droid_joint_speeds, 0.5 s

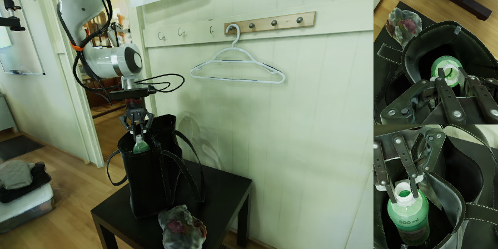R joints 6 39 14 -102 -19 122 -2, 543 160 -134, -26 -21 -94, -54 84 -4, 27. Camera 80 -410 191, 75 55 -38, 56 -82 -8

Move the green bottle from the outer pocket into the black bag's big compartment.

[0.07, 0.39, -0.09, 0.19, -0.07, 0.21, 0.05, 1.00]
